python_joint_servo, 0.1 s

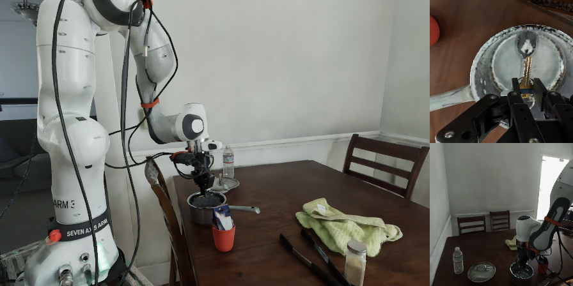R joints 1 5 1 -152 -19 157 28, 420 6 110, 0 -14 -99, 13 98 -14, 22. Camera -137 -623 498, 68 70 -22, 71 -71 -3
arm.servo_j([0.022, 0.092, 0.015, -2.651, -0.339, 2.736, 0.495])
arm.gripper.move(0.022)

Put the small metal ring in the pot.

arm.servo_j([0.122, 0.247, -0.051, -2.530, -0.646, 2.642, 0.790])
arm.gripper.move(0.000)
